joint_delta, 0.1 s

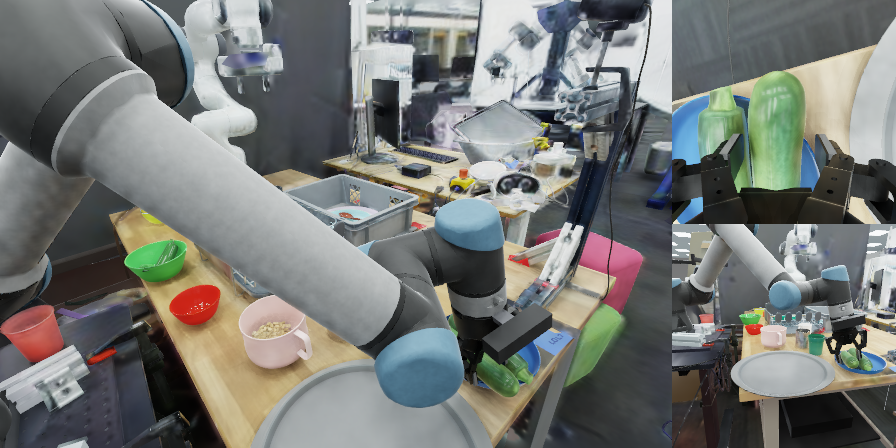R joints -221 -42 85 -147 -85 65, 676 -381 50, 24 -8 -97, -93 26 -26, 54. Camera 255 -545 506, 56 71 -42, 77 -64 -6

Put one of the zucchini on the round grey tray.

R502504499497499499496
